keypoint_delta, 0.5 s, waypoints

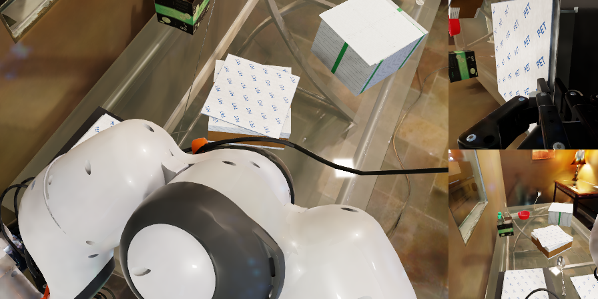R -247 758 268, 43 50 76, -24 87 -43, 12. Camera 801, 5 89 45, 100 -6 0

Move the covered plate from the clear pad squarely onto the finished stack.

R500483497506461510516443527
